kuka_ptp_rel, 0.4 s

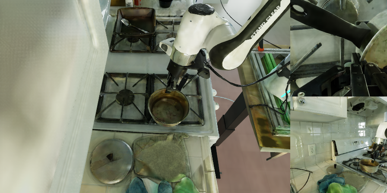R joints -13 12 24 -138 3 161 9, 536 121 72, 17 15 -97, 1 99 15, 5. Camera 603 561 715, 3 -53 -85, -100 -5 -1

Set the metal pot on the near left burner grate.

PTP_REL {A1 0.05, A2 -0.03, A3 -0.07, A4 -0.09, A5 0.15, A6 0.02, A7 -0.17}
GRIP(0.4)
